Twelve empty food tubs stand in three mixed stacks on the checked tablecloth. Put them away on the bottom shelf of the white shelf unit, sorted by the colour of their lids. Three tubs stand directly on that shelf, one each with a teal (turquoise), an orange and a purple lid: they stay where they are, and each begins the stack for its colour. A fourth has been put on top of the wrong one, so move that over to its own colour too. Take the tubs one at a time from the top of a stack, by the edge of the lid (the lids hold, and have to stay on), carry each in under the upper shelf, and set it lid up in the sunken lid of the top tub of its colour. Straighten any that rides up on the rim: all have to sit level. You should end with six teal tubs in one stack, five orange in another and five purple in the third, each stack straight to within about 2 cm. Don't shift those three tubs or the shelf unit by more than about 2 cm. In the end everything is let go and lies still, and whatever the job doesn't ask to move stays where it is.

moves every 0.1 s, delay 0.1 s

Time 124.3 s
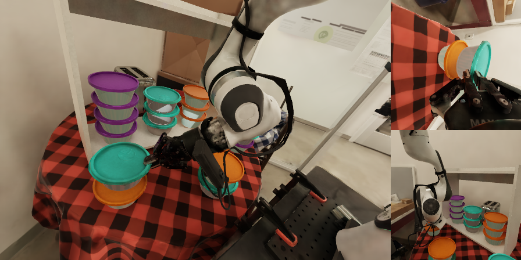C534 R484590328421561489440421492014e557439309

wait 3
R504491506
R508482512500501500490
R517465523500504500490
R525450533501507500490
R532438542501510500490
R536430546501513501490
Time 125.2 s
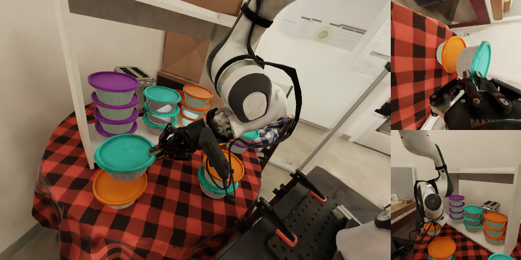C534 R487582334421561492439421494014e563434307

R538428549501514501490
R538429550501515501490
R535436553501516501490
R531443556501516502490
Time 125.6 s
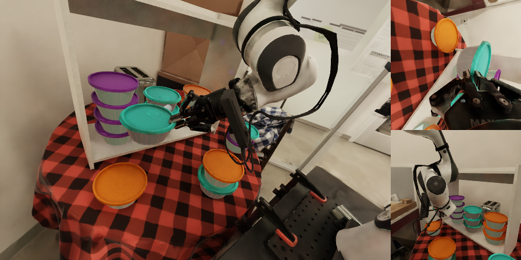C534 R497563349421561503439421502014e578423301

R522457560501515502490
R514470563500514501490
R504485567500513500490
R494496572500512499490
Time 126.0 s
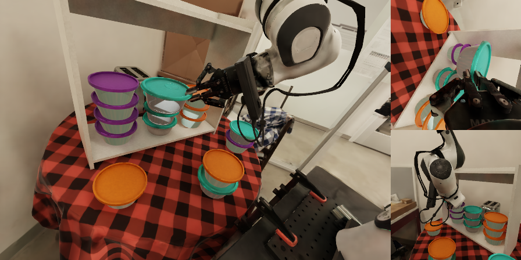C534 R503549365421559516442419511014e588419297

R488506570501510499490
R485514568500508498490
R485520562500507498490
R486522557500506498490
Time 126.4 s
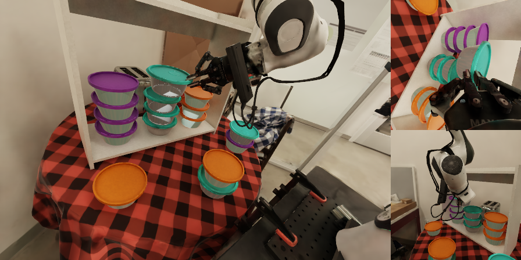C534 R501546381422558524445418516014e585421302

R487521551500505498490
R489519546500504498490
R490518540501503498490
R492518535501503498490
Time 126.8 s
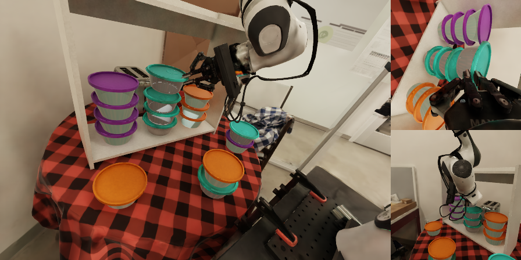C534 R498549392423558527445419519014e579425308

R495521526501502498490
R497523520
R499524515
R499522512
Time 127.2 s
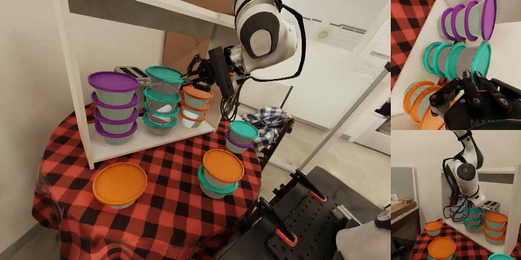C534 R497553396424559527444419519014e575428311

R499520512
R499517511
R498513512
R497510512
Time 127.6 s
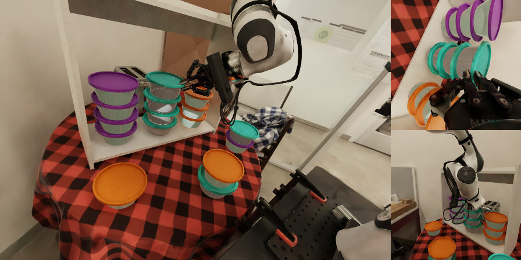C534 R498557396425560527443420521014e573430312

R497507512
R497506512503500501490
R497506512503500501490
R497506512503500501490
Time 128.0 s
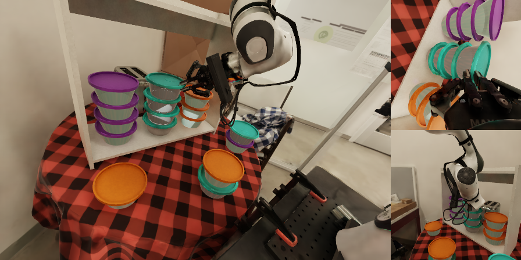C534 R497558396425561527443420521014e573430313

R498506511503500501530
R499506508502500501530
R499504505501500500530
R500501501500500500521
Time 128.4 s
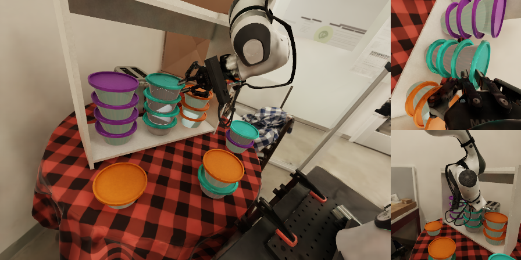C534 R497559399425559529444419519027e572432315

R499499499500500500511
R500498498
R500498497
R500498497
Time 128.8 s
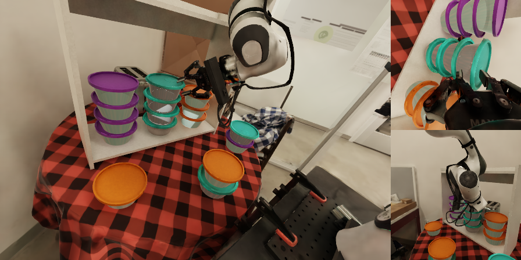C534 R497559400425559529444419519043e571432315

R500498497
R500498497
R500498497
R500498497
R500498497
R500498497
R501499497
R501499497
R502500498
R502500498
hold
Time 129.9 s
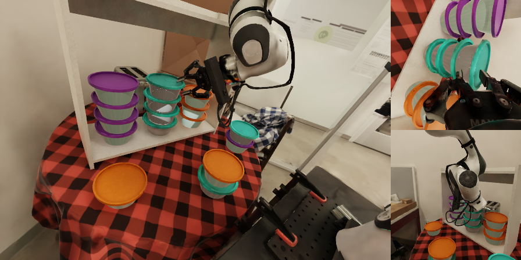C534 R497559399425559529444419519043e572432315

hold
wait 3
R508495498
R515490495
R527489489500497500500
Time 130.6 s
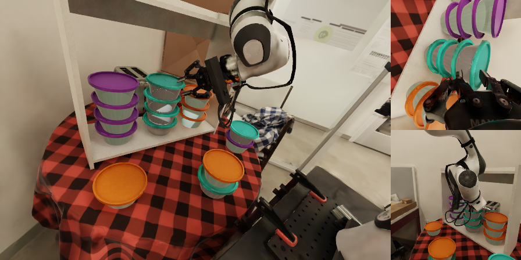C534 R497559399425559529444419520043e572431314

R536490485500495499500
R549500476500488499500
R557510469500483500500
R563522463500477500500
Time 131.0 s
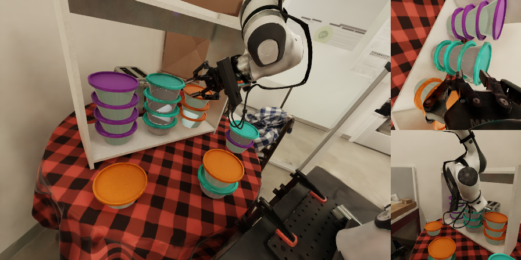C534 R506558394424561525442420517043e577428312

R567530459499474500500
R566532458499471500500
R564532458499469499500
R564533460499469499500
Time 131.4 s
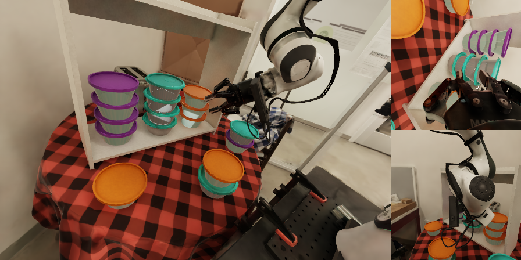C534 R526565383421561505439421502043e583427315

R564535461499468498500
R564536462499470498500
R564536463498471498500
R558533468498476499500
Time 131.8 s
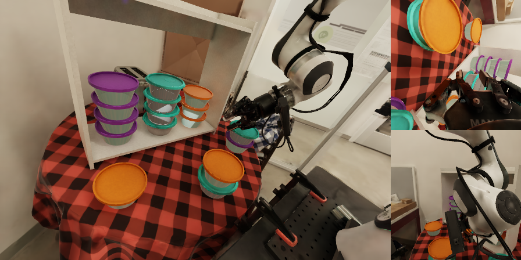C534 R544574370424562482440422484043e586430321

R552530474498480499500
R544525481498485499500
R539522485498487499500
R533518489499490499500
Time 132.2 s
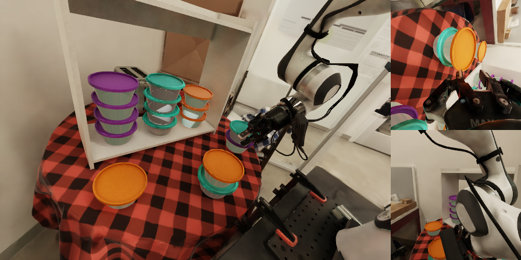C534 R558581360428563469443422474043e588433327

R529516492499492499500
R522512497499494499500
R516508499498496499500
R512505502498496500500
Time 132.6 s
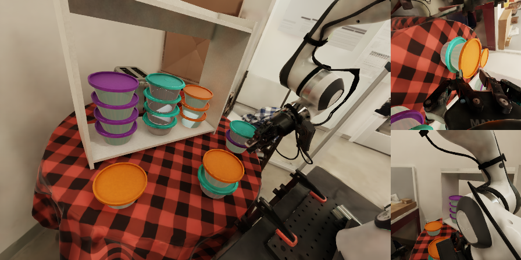C534 R563584357431563466444423470043e588435329

R510504503498497500500
R510504503498497500500
R510505503498497499500
R509505503
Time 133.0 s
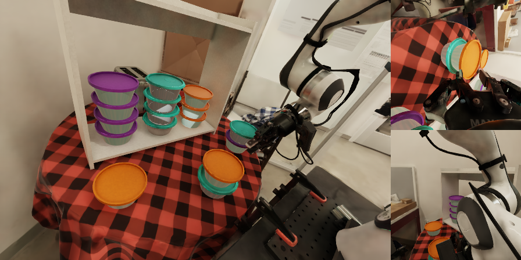C534 R564584357431563464445422470043e588436330

R506504503
R502502502
hold
hold
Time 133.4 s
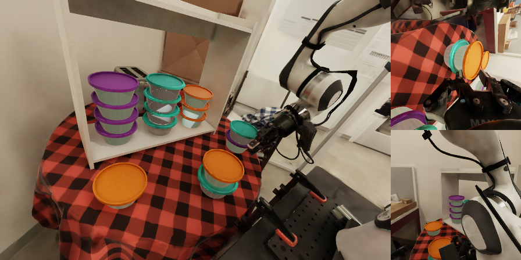C534 R566585358432563462445422469043e588437332

R498499499
R498498499
R498498499
R498498499
R498498499
R498498499
R498498499
R498498499
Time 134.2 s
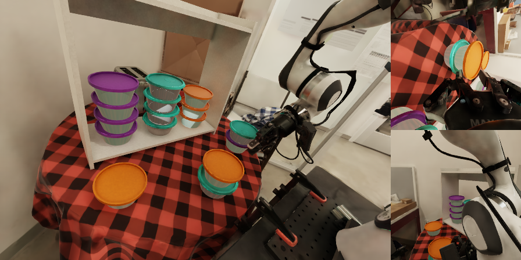C534 R566586358432563462445422470043e588438332

R499498499
hold
hold
hold
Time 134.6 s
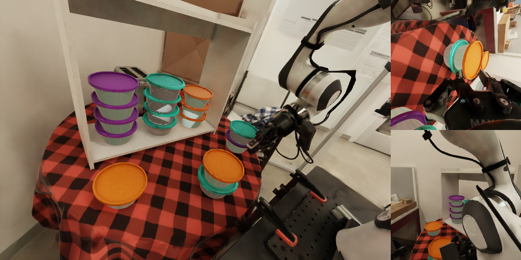C534 R566585358432563462445422470043e588438332

hold
hold
hold
hold
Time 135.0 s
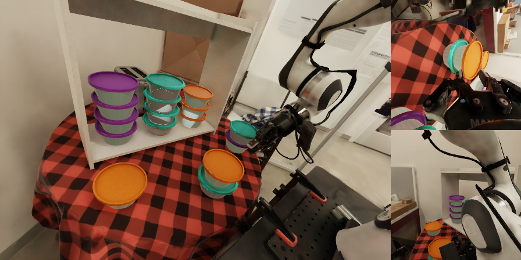C534 R566585358432563462445422470043e588437331

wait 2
R496510498
R492518496
R485528493
R480535491
R483532494
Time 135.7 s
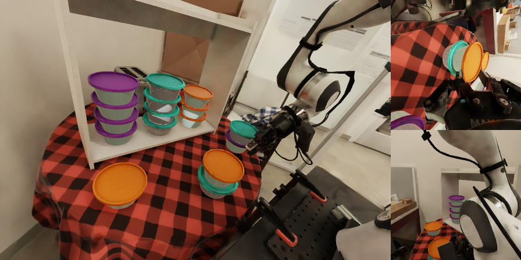C534 R564587356432563461445422471043e587438332

R485530495
R487527498
R489522502503501501500
R491519504503501502500
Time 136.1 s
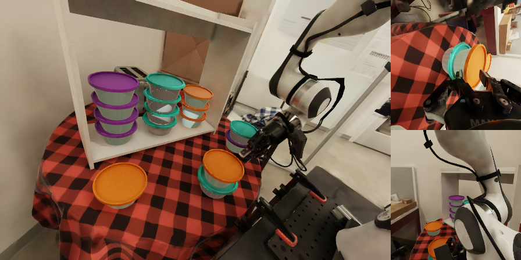C534 R560592352433563460444422472043e584441334

R494516505503501502500
R496514507503500501500
R496513507503500501500
R496512507503500501500
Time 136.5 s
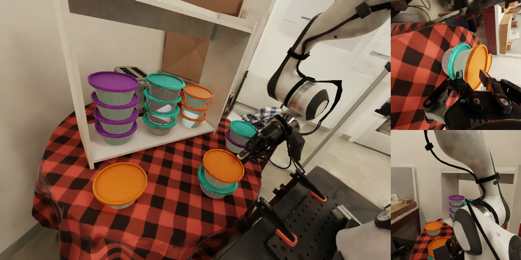C534 R559594352433563461444422472043e583442335

R496512507503500501500
R497511505
R498509503
R499506502
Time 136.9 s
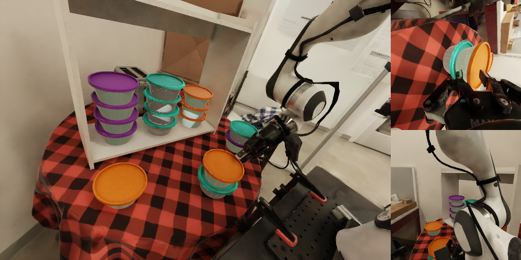C534 R558596353432563462445422471043e583444336

R500502501501500500460
R500499501501500500460
R500497500500501500460
R500496500500501500469
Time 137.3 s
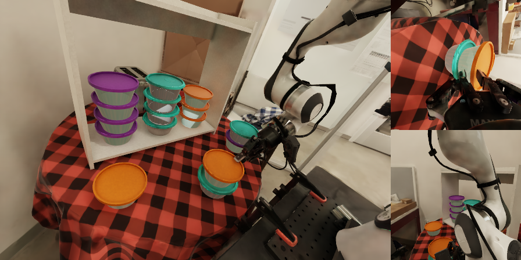C534 R558598353432563462445422470025e582445337

R500496500500501500479
R501498500500500500489
R501498499500500500489
R501498499500500500489
R501498499
R501498499
R501498499
R501498499
R501493499
R501487499
R501479499
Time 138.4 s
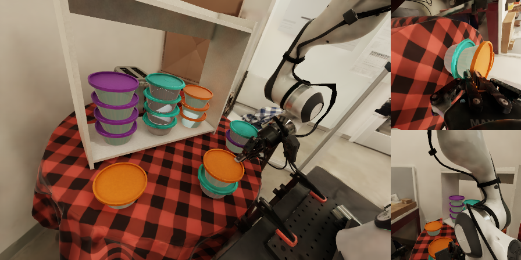C534 R558597354432563463445422470011e582445336

R500471498
R500473497
R501478496
R501485495
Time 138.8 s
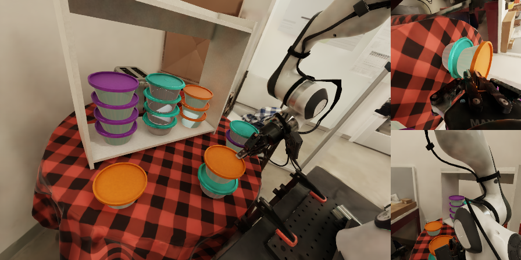C534 R558593355431563464445423468011e584441334

R501490494497500499490
R500493495
R499496497
R499497499
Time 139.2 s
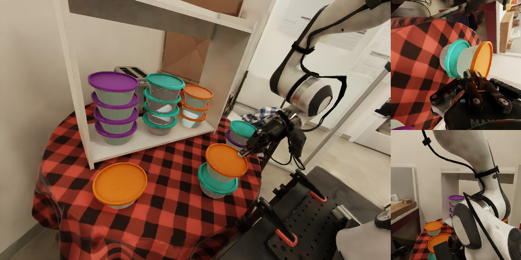C534 R558590353432563463444423469011e584439332

hold
hold
hold
hold
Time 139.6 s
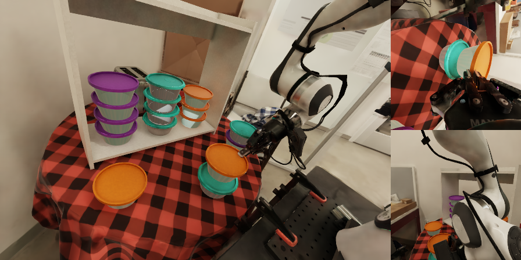C534 R558590353432564463444423470011e584439332

hold
hold
hold
hold
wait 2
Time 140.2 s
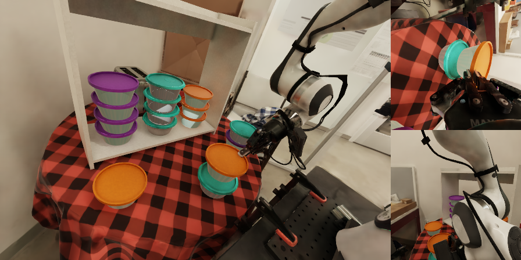C534 R558589353432563463444422470011e585438331

R497493508
R495485515500502500490
R489469529500506500490
R484456540500509500490
R480444548500514500490
R478437552501517500490
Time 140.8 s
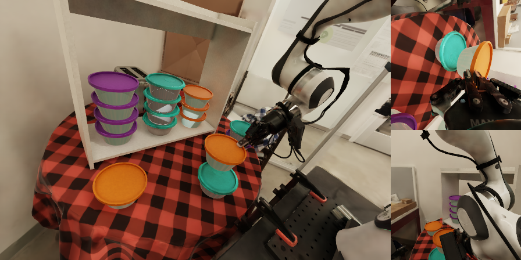C534 R555582361430563467443422474011e587435328

R477435553500522500490
R477435555501526500490
R477442557501530500490
R477448557501532500490
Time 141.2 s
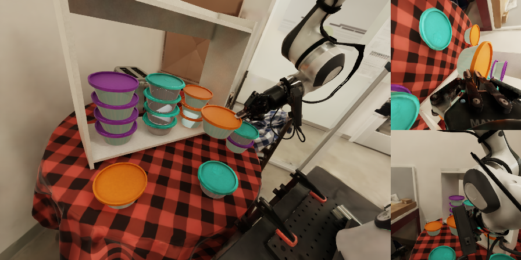C534 R549564377424562481439422486011e592427319

R477459556501533499490
R477468555500534499490
R477481556500534499490
R476490557500533499490
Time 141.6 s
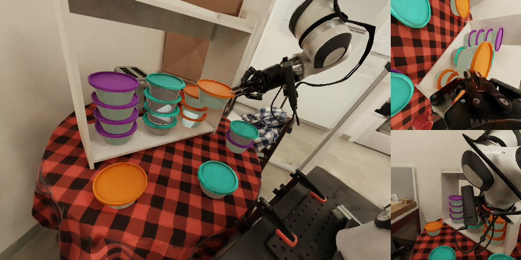C534 R543550394422562505438421505011e594422311

R477500556500529499490
R479507555499525499490
R482514551499521498490
R484519548499518498490
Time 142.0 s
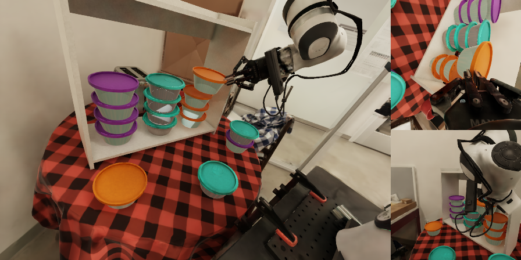C534 R537546408425561526443420521011e591422310

R485521543499515497490
R486521539499512497490
R488522533500510497490
R490522528500509498490
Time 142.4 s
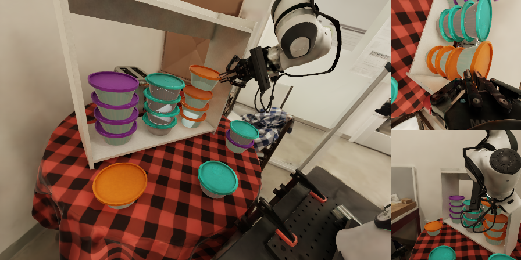C534 R533548418429561535446421528011e586426315

R493524520500507498490
R496526513500505497490
R497525508500504497490
R498524505501503497490
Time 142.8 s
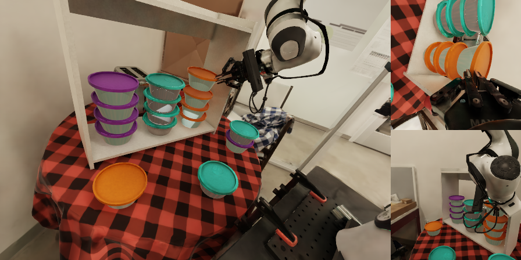C534 R532552423430561537447421531011e583429319

R498522504501503497490
R498520504502502497490
R498516504502502497490
R498513504502501498490
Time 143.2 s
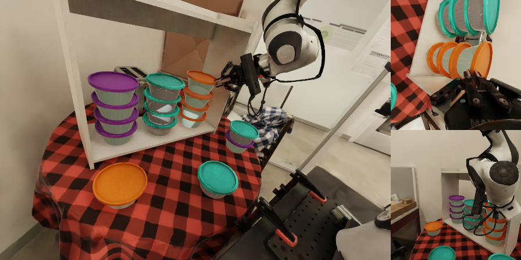C534 R532556422431562537447422533011e581431320

R498511505502501498490
R498510505503501498490
R498510505503501498490
R498510504503501498490
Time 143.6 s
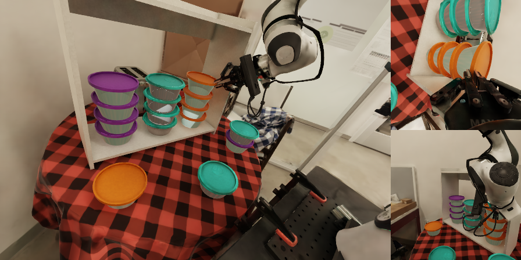C534 R532556423431562537447422533011e581431321

R498510503502501498533
R499508503501501498533
R500504503500501498532
R502502502500501499523
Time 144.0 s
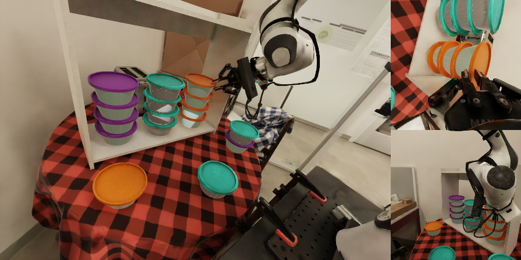C534 R531558423432562539447421531025e580432322

R503502500500501499513
R503502498
R502502498
R501501498
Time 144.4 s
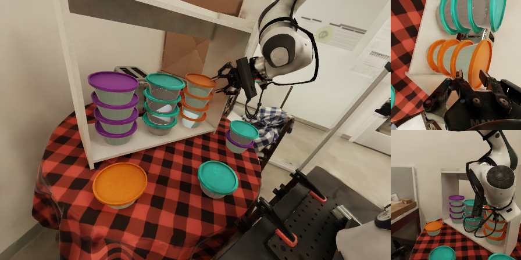C534 R531559424433562540446422532043e580433322

R501500498
R501500498
R501500498
R500500498
R500500498
R500500498
R500500498
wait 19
R508494495
R515488491
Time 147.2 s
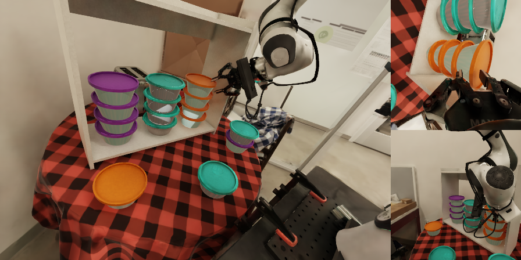C534 R532559423433562540446422532043e580432322

R528488487
R538490484
R553504480499500499500
R562517475
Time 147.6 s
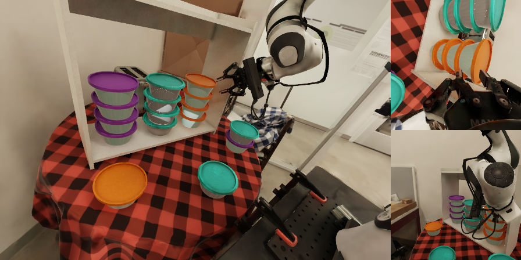C534 R538557421434563541446422532043e583430320

R569529472499500500500
R573536470
R575537469499501501500
R576537471499501501500
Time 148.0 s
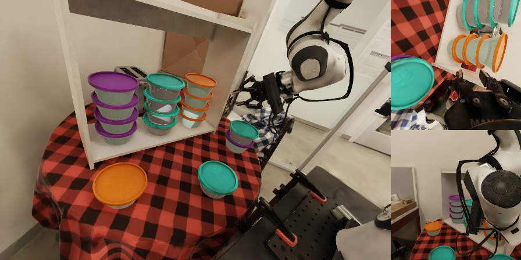C534 R559565413436564542446423534043e589428320

R574537472499502500500
R573537473499502500500
R565535476
R558532478498500500500
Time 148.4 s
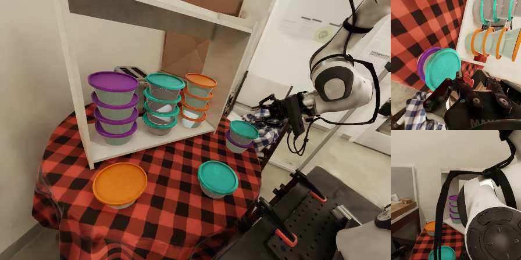C534 R581575404438564545448423537043e594430324

R548527483
R540523485
R532519489
R527517490
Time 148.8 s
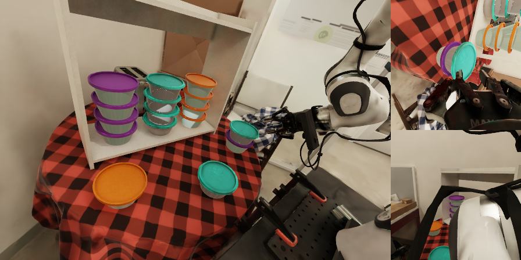C534 R595581398439564547448424538043e598433329

R519513494
R512509497
R507506499
R505505501
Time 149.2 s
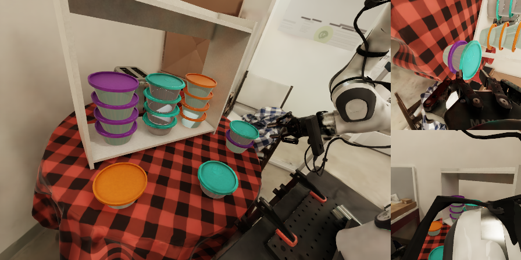C534 R600584396439564546448424538043e600435332

R505504501
R505504501
R506504502
R505504503
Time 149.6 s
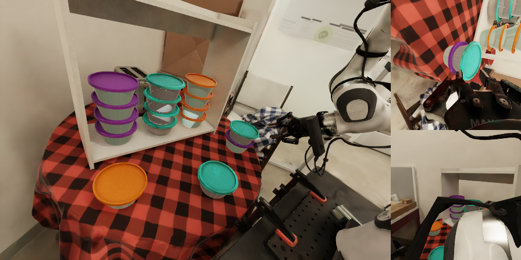C534 R600584396438564545447424537043e600435332

R503504502
R501502501
hold
hold
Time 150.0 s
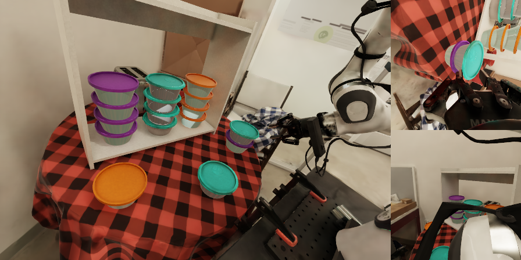C534 R601585396438565544447424537043e599437334

R499498501
R499498500
R499498500
R499498500
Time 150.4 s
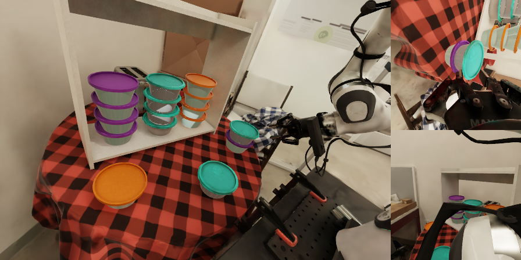C534 R601586396438565544447424538043e599437334

R499498500
R499498500
R499498500
R499498500
R499498500
R499498500
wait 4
